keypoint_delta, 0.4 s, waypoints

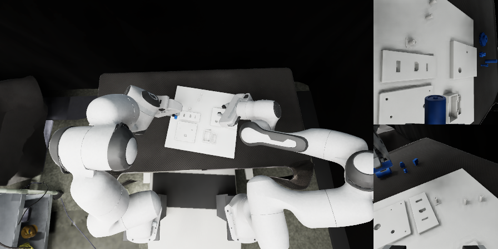R 175 1018 424, -70 66 27, 50 20 84, 41. L -63 1038 410, 71 69 -9, 68 -72 -12, 14. Camera 1173, 0 95 32, 100 0 0

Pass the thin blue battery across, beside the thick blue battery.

R544502525543546522603555489 L448519477382585513391546511
